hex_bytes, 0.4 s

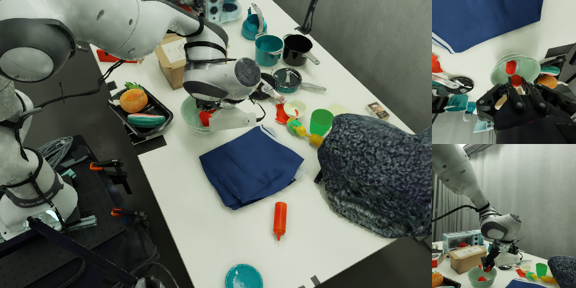R -15 808 726, -26 86 45, -95 -14 -27, 30. Camera 929, 0 81 58, 100 0 0

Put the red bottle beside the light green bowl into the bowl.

85A8638D17C986A837FEE
